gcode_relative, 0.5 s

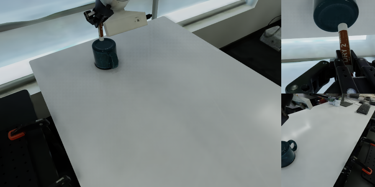R 514 285 181, -5 67 -74, -100 -4 4, 17. Camera 284 -313 506, 38 54 -75, 83 -56 2

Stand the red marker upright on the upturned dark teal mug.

G91 G1 X0.0 Y0.0 Z-14.4 A0.1 B-0.2 C0.2 S0.0
